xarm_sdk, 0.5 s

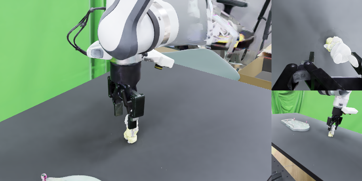R 571 -83 58, 1 1 -100, -96 29 -1, 65. Camera -41 546 566, 61 -66 -44, -74 -68 0
arm.set_servo_cartesian([571.2, -82.5, 57.8, -179.3, 0.6, -107.0])
arm.set_gripper_position(666)

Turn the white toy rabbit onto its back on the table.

arm.set_servo_cartesian([560.1, -85.7, 62.0, -180.0, -25.8, -108.7])
arm.set_gripper_position(661)
